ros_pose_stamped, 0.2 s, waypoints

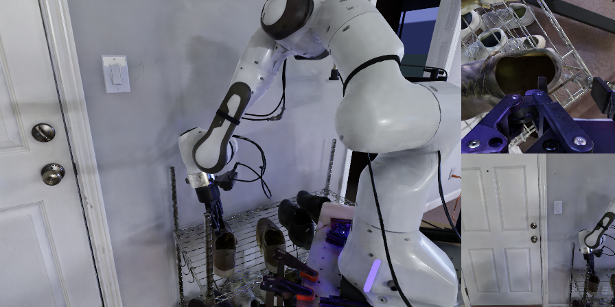R 430 -143 -70, -31 4 -95, -27 96 12, 50. Camera 86 527 471, 39 -86 -34, -91 -41 0
pose: {position: {x: 0.4305, y: -0.1428, z: -0.0702}, orientation: {x: 0.143, y: -0.977, z: -0.041, w: 0.155}}
gripper: {position: 0.0500}

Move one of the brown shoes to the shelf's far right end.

pose: {position: {x: 0.4225, y: -0.1389, z: -0.1211}, orientation: {x: 0.151, y: -0.976, z: -0.066, w: 0.143}}
gripper: {position: 0.0503}
